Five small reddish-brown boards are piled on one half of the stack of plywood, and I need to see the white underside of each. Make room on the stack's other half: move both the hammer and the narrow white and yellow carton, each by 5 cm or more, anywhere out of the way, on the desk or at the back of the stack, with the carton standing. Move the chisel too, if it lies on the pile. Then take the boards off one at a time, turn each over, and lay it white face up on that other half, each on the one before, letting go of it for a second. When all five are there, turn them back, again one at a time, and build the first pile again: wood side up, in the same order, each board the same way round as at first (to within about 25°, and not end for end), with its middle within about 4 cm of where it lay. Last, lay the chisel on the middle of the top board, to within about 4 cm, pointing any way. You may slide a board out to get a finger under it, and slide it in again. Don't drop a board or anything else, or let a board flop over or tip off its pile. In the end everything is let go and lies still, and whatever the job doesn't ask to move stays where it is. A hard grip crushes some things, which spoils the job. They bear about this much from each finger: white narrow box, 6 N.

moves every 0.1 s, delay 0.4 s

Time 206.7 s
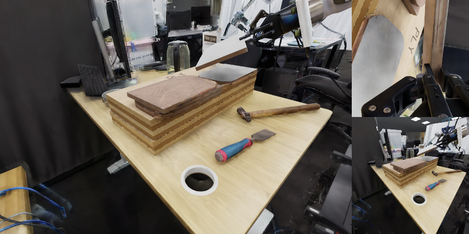C531 R558524416414542531458410504015e629426304

R523525517508519517490
R522528519508519516490
R518528519507517513490
R515529518507514511490
R509527516506509507490
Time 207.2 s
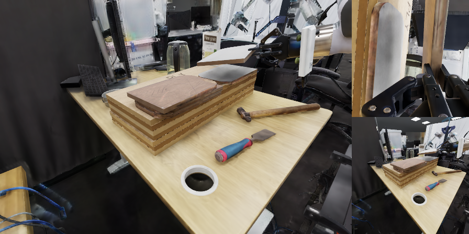C531 R567534416419518556483402507015e627427310

R503523513505504504490
R499515511504501502490
R498508512503500502490
R497503514504499502490
R497500514504499502490
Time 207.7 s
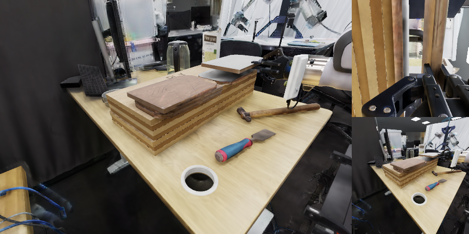C531 R573546420431504572499400504015e616432326

R498500513504499501490
R499499512503499501490
R498499512503499501490
R497500512503499501490
R497502513503499501490
